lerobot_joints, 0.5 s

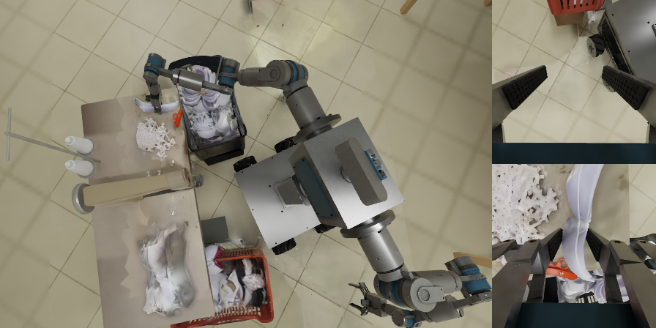R joints 135 -54 -71 -49 12 91 -12, 504 -707 43, 19 -8 -98, -42 -91 0, 43. L joints -13 -65 64 -105 -86 31 79, 1 613 -104, 34 -16 -93, -43 -90 -1, 91. Torso joints 29. Base. Camera 307 -41 1394, -7 -14 -99, -90 43 0
{"right_j1.pos": 134.8, "right_j2.pos": -54.3, "right_j3.pos": -70.7, "right_j4.pos": -48.6, "right_j5.pos": 12.0, "right_j6.pos": 91.1, "right_j7.pos": -12.1, "right_grip.pos": 46, "left_j1.pos": -12.8, "left_j2.pos": -65.0, "left_j3.pos": 63.7, "left_j4.pos": -104.7, "left_j5.pos": -85.9, "left_j6.pos": 30.8, "left_j7.pos": 78.9, "left_grip.pos": 98, "t1.pos": 29.5, "forward.pos": 0.0, "left.pos": 0.0, "turn_left.pos": 0.0}

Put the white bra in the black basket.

{"right_j1.pos": 136.1, "right_j2.pos": -53.7, "right_j3.pos": -70.9, "right_j4.pos": -51.3, "right_j5.pos": 11.9, "right_j6.pos": 95.0, "right_j7.pos": -11.9, "right_grip.pos": 0, "left_j1.pos": -12.8, "left_j2.pos": -65.0, "left_j3.pos": 63.7, "left_j4.pos": -104.7, "left_j5.pos": -85.9, "left_j6.pos": 30.8, "left_j7.pos": 78.9, "left_grip.pos": 100, "t1.pos": 29.5, "forward.pos": 0.0, "left.pos": 0.0, "turn_left.pos": 0.0}
